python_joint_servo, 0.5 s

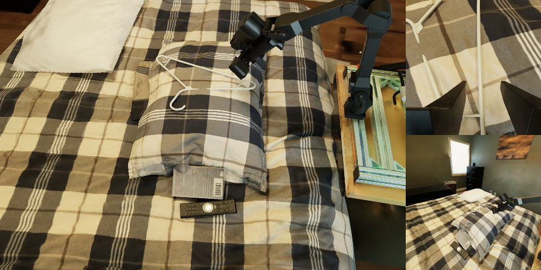R joints -6 100 66 -21 7 9, 433 -62 267, 56 -17 -81, -29 -96 1, 37. Camera 381 857 1084, 11 -59 -80, -98 -18 0
arm.servo_j([-0.097, 1.737, 1.144, -0.365, 0.119, 0.157])
arm.gripper.move(0.037)

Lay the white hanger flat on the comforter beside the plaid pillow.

arm.servo_j([-0.105, 1.767, 1.139, -0.328, 0.111, 0.145])
arm.gripper.move(0.039)
